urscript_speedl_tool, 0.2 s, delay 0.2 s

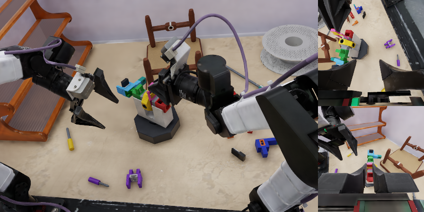R -93 506 550, -80 1 59, 59 -1 80, 17. L -223 549 510, 80 55 -24, -42 23 -88, 77. Camera 701, -12 73 68, 99 16 0

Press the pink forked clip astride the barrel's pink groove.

speedl(in_tool([-0.002, -0.001, 0.000, 0.00, 0.01, -0.01]), a=5) # right
rq_move(252) # right
speedl(in_tool([0.000, 0.000, 0.000, 0.00, 0.00, 0.00]), a=5) # left
rq_move(33) # left
